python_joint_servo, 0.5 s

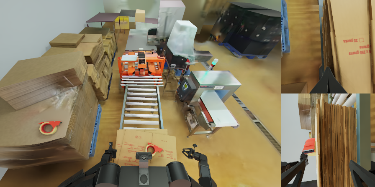R joints 24 45 -16 -75 -128 27 82, 235 -423 973, 45 87 -21, -1 -23 -97, 77. L joints -17 -55 -32 134 47 46 -40, 252 258 961, 56 -16 -82, -11 -99 12, 0. Camera -73 45 2155, 67 -4 -74, -2 -100 3
right.servo_j([0.420, 0.783, -0.274, -1.314, -2.240, 0.466, 1.433])
right.gripper.move(0.077)
left.servo_j([-0.290, -0.968, -0.567, 2.336, 0.820, 0.806, -0.695])
left.gripper.move(0.000)

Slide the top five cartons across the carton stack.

left.servo_j([-0.274, -0.950, -0.589, 2.343, 0.788, 0.821, -0.712])
